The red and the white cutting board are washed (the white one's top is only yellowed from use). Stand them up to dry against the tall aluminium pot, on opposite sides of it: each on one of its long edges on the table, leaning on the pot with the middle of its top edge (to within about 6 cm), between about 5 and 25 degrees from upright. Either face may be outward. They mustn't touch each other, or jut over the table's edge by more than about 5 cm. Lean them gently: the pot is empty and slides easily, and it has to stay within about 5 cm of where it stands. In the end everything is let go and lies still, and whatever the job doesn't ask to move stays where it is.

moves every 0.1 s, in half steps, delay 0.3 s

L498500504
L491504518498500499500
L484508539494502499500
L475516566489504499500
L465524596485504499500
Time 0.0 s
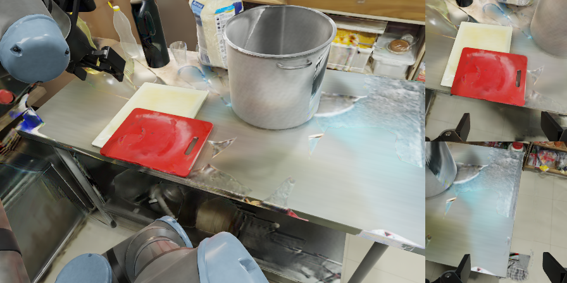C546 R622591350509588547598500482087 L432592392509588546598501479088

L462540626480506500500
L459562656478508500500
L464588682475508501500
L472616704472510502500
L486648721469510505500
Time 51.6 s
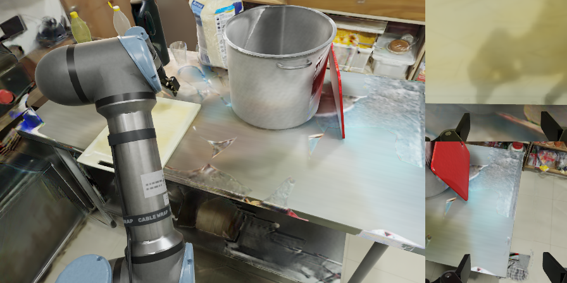C546 R622591350509588547598500482087 L433685499513596525406504533087

L432394410506484463493
L425384400505482461491
L418374393507480457494
L436400416505484467491
L435398414506484465491
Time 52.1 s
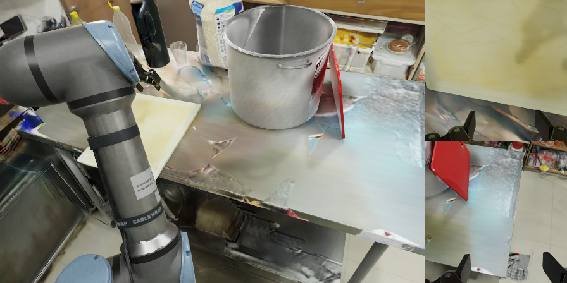C546 R622591350509588547598500482087 L422669486529591529406522525074

L432394410506482465495
L425384400505482461491
L418374393505480456495
L436400416506484465491
L435398414506484465491
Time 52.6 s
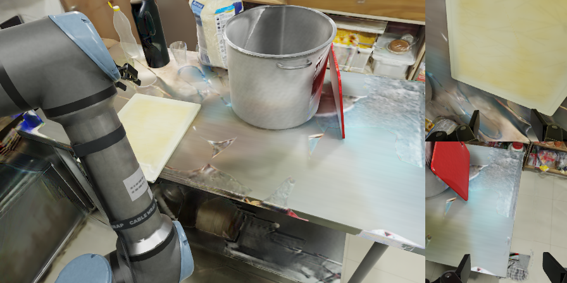C546 R622591350509588547598500482087 L412653472543583535410539517065

L432394410506482463494
L423384401505480461491
L416374392507480457494
L436400416505484467491
L433398413506484465491
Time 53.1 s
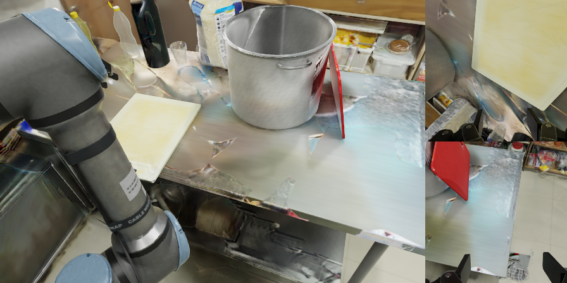C546 R622591350509588547598500482087 L401637458555573541418556511056

L431392412506482465495
L444412431505486471500
L460434450503490479500
L476460471503494488500
L487478485503496495500
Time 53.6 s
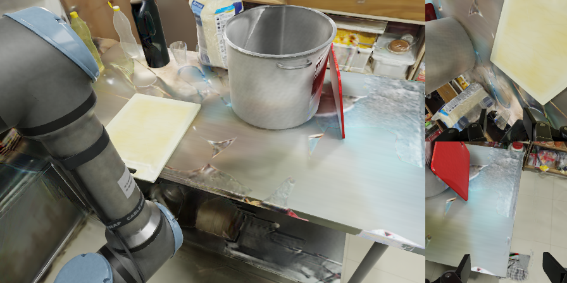C546 R622591350509588547598500482087 L390622444564560548430571505047

L494486493
L497490496
L498494499
hold
hold
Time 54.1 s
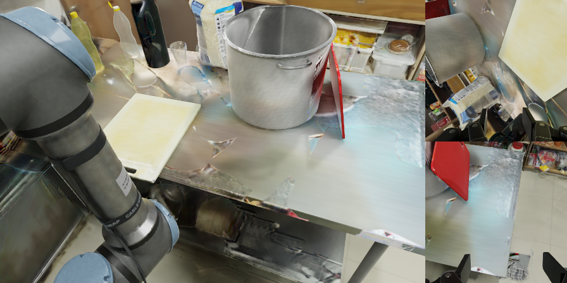C546 R622591350509588547598500482087 L387617441566556551433575504048

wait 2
L490522498498500495500
L462578486497498483500
L423656466495494464500
L390736439494486442500
L405708444495488449500
L397746418500480436500
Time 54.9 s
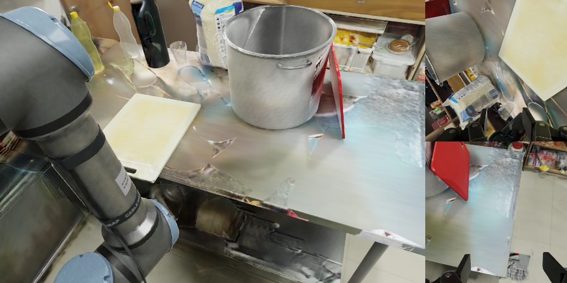C546 R622591350509588547598500482087 L385621440567554551436577504048

L430684433502482450500
L427714410505474438500
L434730391511464430500
L450686410510468443500
L460686402511462439500
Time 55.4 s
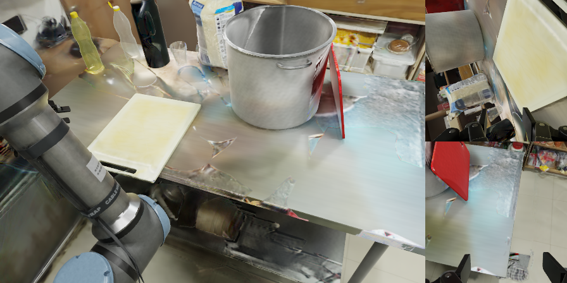C546 R622591350509588547598500482087 L370654430576534556460592498048

L473664408510462445500
L483634423509466453500
L491594445506474468500
L497556465505484480500
L500530482503490488500
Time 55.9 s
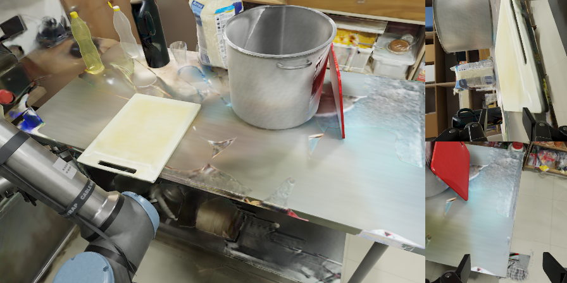C546 R622591350509588547598500482087 L362682416570507571490600499048

L502516490501496494500
L503508495
L502504496
hold
hold
